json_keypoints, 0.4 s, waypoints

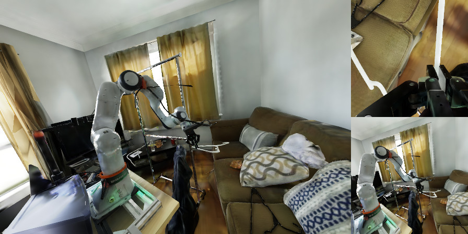R 521 -209 584, -4 -38 -92, -84 52 -17, 6. Camera -145 -663 1023, 72 67 -20, 64 -74 -18
{"arm": {"points": [525.7, -163.0, 694.8, 531.5, -215.3, 586.2, 509.6, -201.9, 581.7]}}

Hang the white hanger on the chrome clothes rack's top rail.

{"arm": {"points": [478.6, -40.7, 830.9, 489.3, -114.6, 736.5, 473.8, -104.4, 728.9]}}
